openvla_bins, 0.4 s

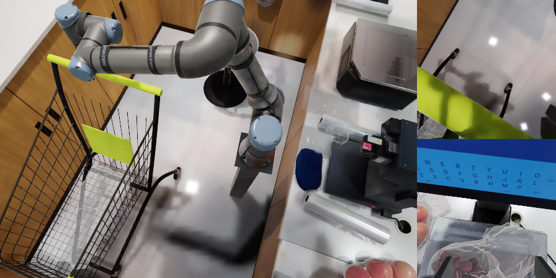R 413 615 429, 47 44 76, -22 90 -39, 87. L -434 -264 1075, 1 39 92, 97 -23 9, 88. Camera 1048, 0 -40 -92

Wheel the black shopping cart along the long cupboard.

128 128 128 128 128 128 254 131 128 128 128 128 130 255
